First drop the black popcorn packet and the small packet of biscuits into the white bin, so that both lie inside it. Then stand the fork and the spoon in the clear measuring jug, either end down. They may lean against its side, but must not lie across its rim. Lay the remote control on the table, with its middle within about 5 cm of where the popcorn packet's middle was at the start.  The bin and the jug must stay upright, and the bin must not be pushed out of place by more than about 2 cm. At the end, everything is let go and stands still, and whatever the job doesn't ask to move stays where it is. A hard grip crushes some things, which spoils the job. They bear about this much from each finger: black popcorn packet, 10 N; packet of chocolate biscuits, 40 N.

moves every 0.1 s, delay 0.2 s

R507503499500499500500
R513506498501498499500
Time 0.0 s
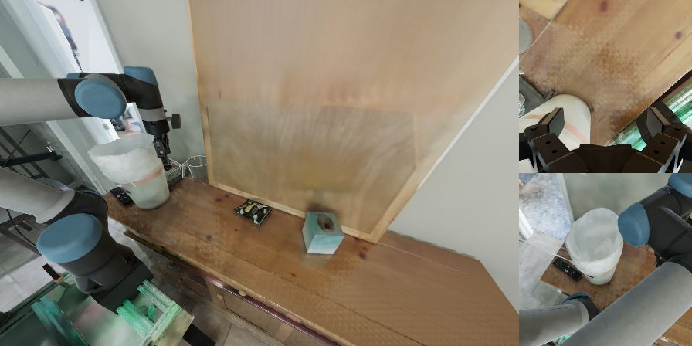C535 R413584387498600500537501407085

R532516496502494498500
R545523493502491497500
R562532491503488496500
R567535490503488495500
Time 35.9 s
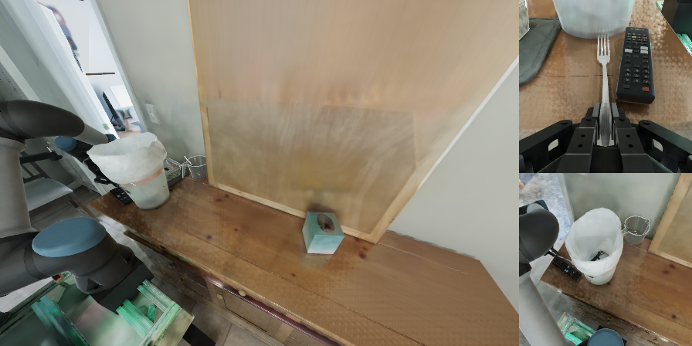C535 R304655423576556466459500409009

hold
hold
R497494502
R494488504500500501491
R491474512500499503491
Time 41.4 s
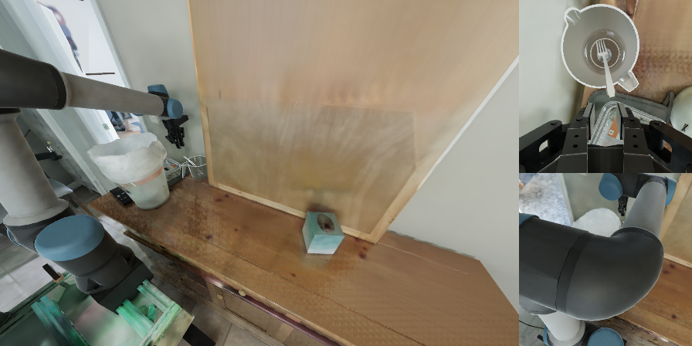C535 R387601457515599501479504402024

R424516496488510485500
R428528484489509485500
R430532480490508485500
R434536473491508485500
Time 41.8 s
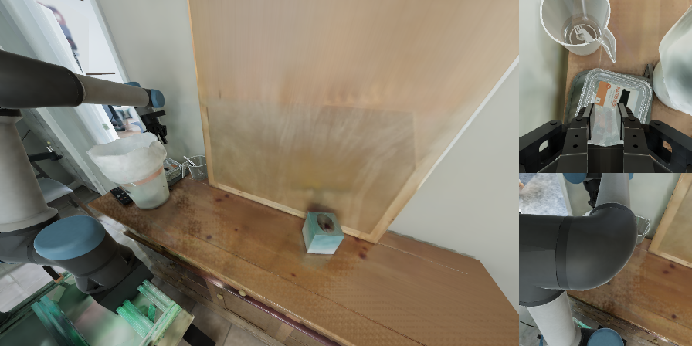C535 R363603457530594485468495405024

R435537471491507485500
R438539468491507485500
R438540468491506484500
R440541467492506482500
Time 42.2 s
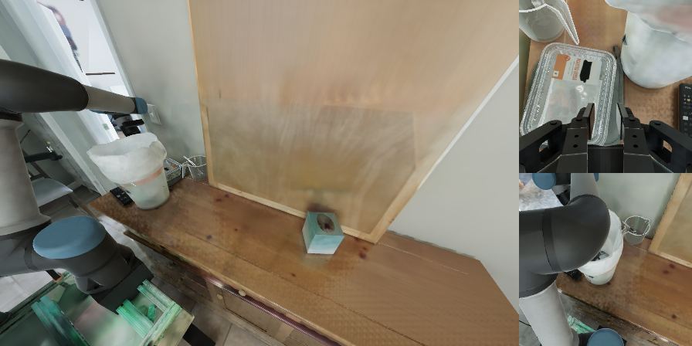C535 R337618445546583469457491410024

R440541467492505481500
R441542467493504480500
R442542467493503479500
R449538471494502481500
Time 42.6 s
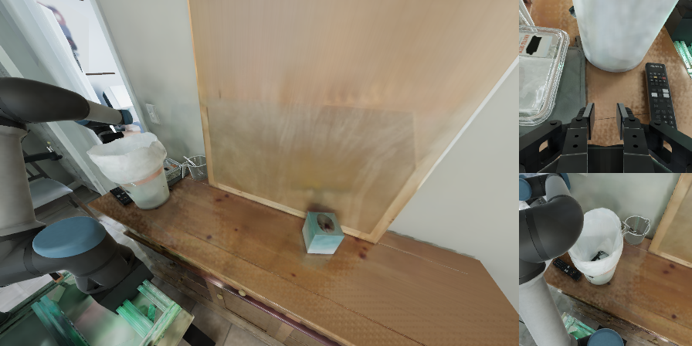C535 R316632433561567458449493414024

R456534474494502483500
R470524483496501489500
R479517488498501492500
R492507495499500496500
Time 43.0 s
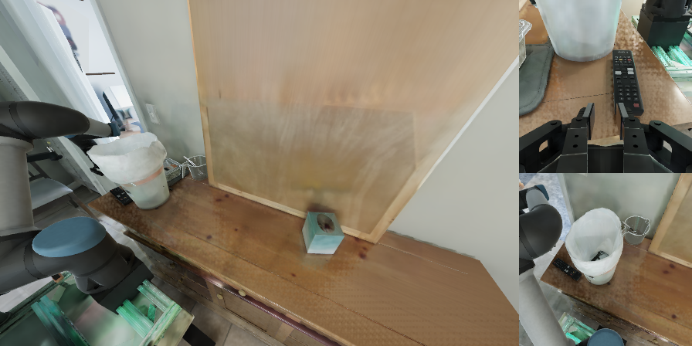C535 R301643425572551453446498416024

R496504497
hold
hold
hold
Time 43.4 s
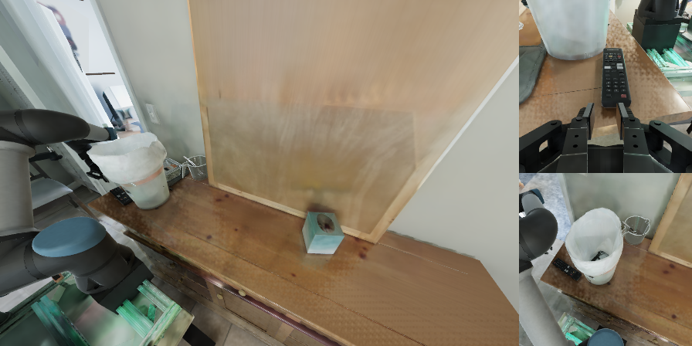C535 R298645422574546452446500416024

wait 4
R504502496500500500540
R508504491500500500540
R517508481500500500540
R524510475501500501535
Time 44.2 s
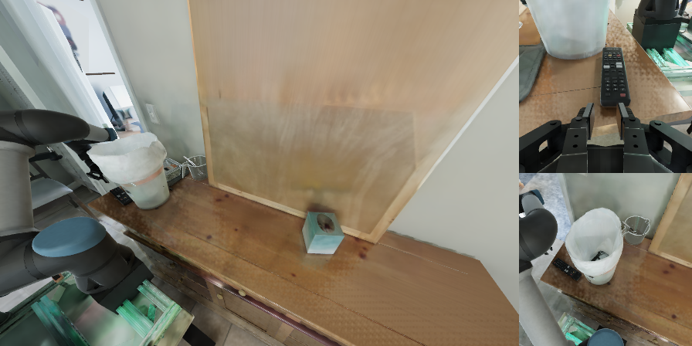C535 R298647421574546452446500416037

R528513472501500501523
R528513474501500501511
R521511482
R515507489
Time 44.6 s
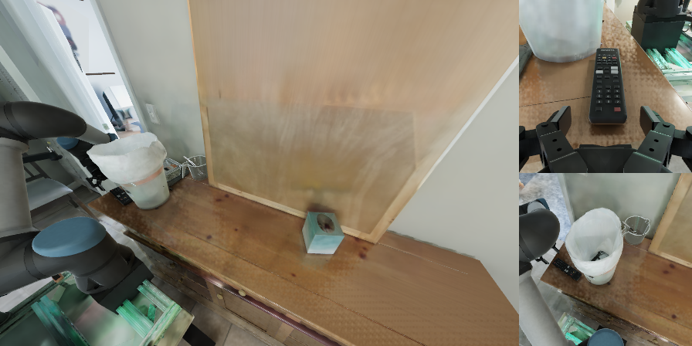C535 R307652412574547452446500416072

R507503496
R505501497
R503499499
R502498500
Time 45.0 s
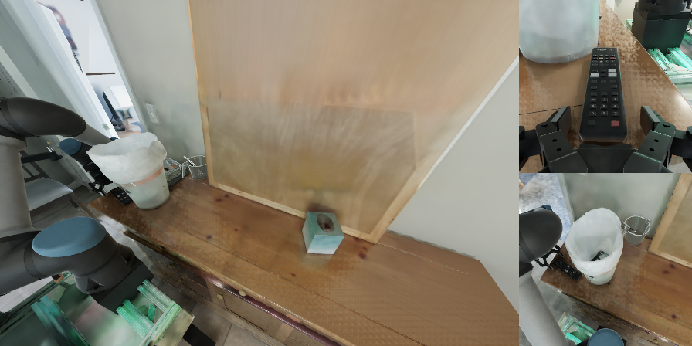C535 R311655409574547452446500416072

R502497501
R501497500
R501498500
hold
